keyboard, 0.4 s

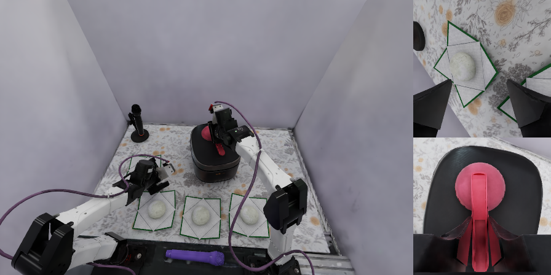R 45 605 534, -27 63 73, 94 0 34, 25. L -266 762 414, 12 70 71, 51 57 -65, 92. Camera 850, 0 75 66, 100 -1 0

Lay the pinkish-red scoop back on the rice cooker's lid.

R> x11
